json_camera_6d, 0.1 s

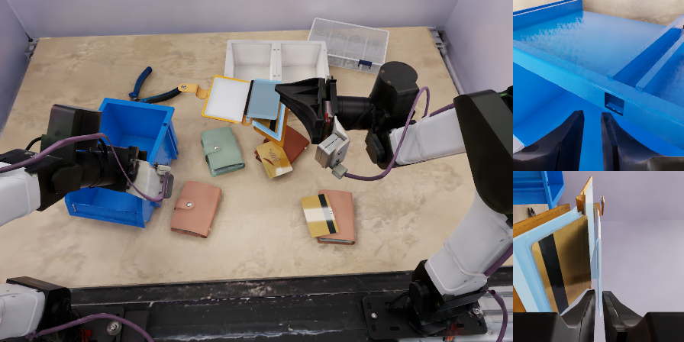R 45 -136 673, -100 -6 4, 0 -54 -84, 6. L -259 -16 737, 28 -5 96, -15 98 10, 15. Camera 702, 0 -53 -85
{"right": {"position": [0.045, -0.136, 0.673], "rotation": [-0.070, 0.840, -0.537, -0.001, -0.539, -0.842], "gripper": 0.006}, "left": {"position": [-0.259, -0.016, 0.737], "rotation": [0.948, 0.174, -0.268, -0.153, 0.983, 0.099], "gripper": 0.015}}

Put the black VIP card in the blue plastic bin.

{"right": {"position": [0.045, -0.136, 0.673], "rotation": [-0.071, 0.840, -0.538, -0.002, -0.539, -0.842], "gripper": 0.000}, "left": {"position": [-0.259, -0.016, 0.731], "rotation": [0.948, 0.174, -0.268, -0.153, 0.983, 0.098], "gripper": 0.020}}
